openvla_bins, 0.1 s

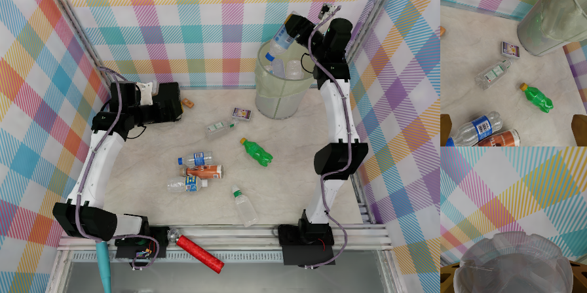R 243 -406 787, -43 -80 42, 73 -3 68, 61. L -168 -123 821, 58 -24 78, 79 -5 -61, 91. Camera 970, -2 -50 -87

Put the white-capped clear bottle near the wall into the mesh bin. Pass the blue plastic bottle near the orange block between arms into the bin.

137 127 134 126 140 131 103 119 133 128 127 122 125 253
